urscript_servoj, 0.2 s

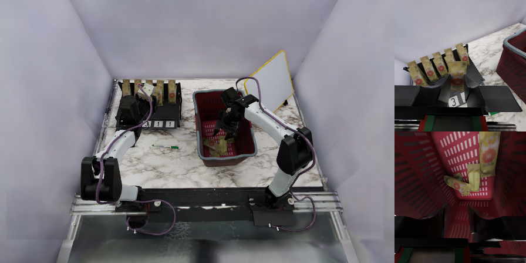R joints 30 100 85 -59 -9 45, 285 -81 138, 14 27 -95, -23 -93 -29, 52. L joints -4 80 46 24 18 10, 433 232 223, 91 -37 -16, -39 -91 -12, 31. Camera -170 39 957, 50 -1 -87, -1 -100 0
servoj([0.5191, 1.7499, 1.4796, -1.0317, -0.1527, 0.7924]) # right
rq_move(107) # right
servoj([-0.0638, 1.3911, 0.8099, 0.4159, 0.3148, 0.1694]) # left
rq_move(167) # left

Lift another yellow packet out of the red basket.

servoj([0.6255, 1.7017, 1.2465, -0.8147, 0.2034, 0.7171]) # right
servoj([0.0805, 1.5587, 0.9158, 0.3981, 0.2156, 0.0618]) # left
rq_move(180) # left
